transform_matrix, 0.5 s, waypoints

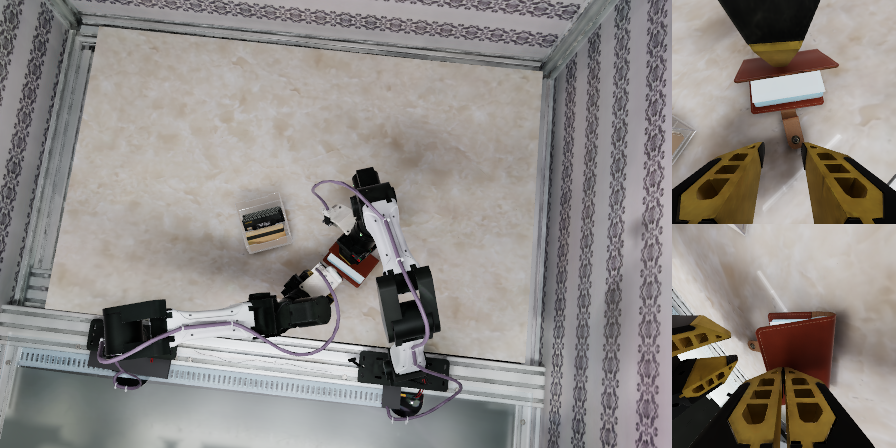R 237 -160 56, -37 24 -90, 70 -57 -44, 0. L 163 -101 46, 47 -39 -80, -64 -77 0, 36. Camera 55 -150 1451, 18 2 -98, 11 -99 0
right matrix: 0.616 0.695 -0.370 0.237 0.787 -0.568 0.242 -0.160 -0.042 -0.440 -0.897 0.056; gripper: 0.000
left matrix: 0.609 -0.640 0.468 0.163 -0.512 -0.768 -0.385 -0.101 0.606 -0.004 -0.796 0.046; gripper: 0.036

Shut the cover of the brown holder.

right matrix: 0.624 0.687 -0.372 0.238 0.781 -0.555 0.285 -0.159 -0.011 -0.469 -0.883 0.045
left matrix: 0.612 -0.641 0.464 0.163 -0.518 -0.768 -0.376 -0.099 0.598 -0.010 -0.802 0.043
